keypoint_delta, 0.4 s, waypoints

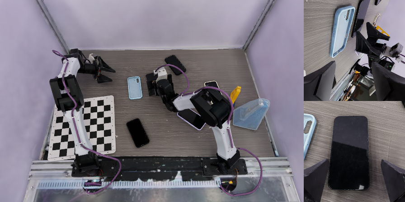R 14 917 615, -27 37 89, 96 -1 30, 89. L -241 852 639, 82 51 26, 42 -85 33, 60. Camera 953, -2 87 48, 100 2 0

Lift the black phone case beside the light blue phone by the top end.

R551443559489529472492527491 L500500500502496501498504499
